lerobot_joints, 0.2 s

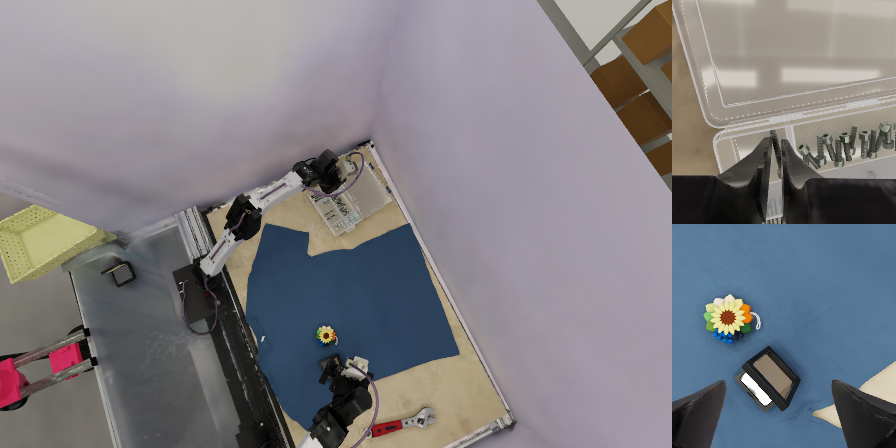R joints 15 85 66 -36 -23 -22, 330 -159 140, 39 51 -77, 73 -68 -9, 89. L joints 18 145 127 -40 16 10, 569 436 21, 55 -13 -83, -1 -99 15, 7. Camera 385 24 1313, 10 21 -97, 91 -41 0
{"right_j1.pos": 15.1, "right_j2.pos": 85.2, "right_j3.pos": 65.9, "right_j4.pos": -36.1, "right_j5.pos": -23.1, "right_j6.pos": -22.3, "right_grip.pos": 100, "left_j1.pos": 17.5, "left_j2.pos": 145.0, "left_j3.pos": 126.5, "left_j4.pos": -40.2, "left_j5.pos": 16.3, "left_j6.pos": 10.2, "left_grip.pos": 8}

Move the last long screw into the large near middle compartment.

{"right_j1.pos": 15.1, "right_j2.pos": 85.2, "right_j3.pos": 65.9, "right_j4.pos": -36.1, "right_j5.pos": -23.1, "right_j6.pos": -22.3, "right_grip.pos": 100, "left_j1.pos": 17.6, "left_j2.pos": 144.8, "left_j3.pos": 126.1, "left_j4.pos": -40.0, "left_j5.pos": 16.8, "left_j6.pos": 10.1, "left_grip.pos": 0}
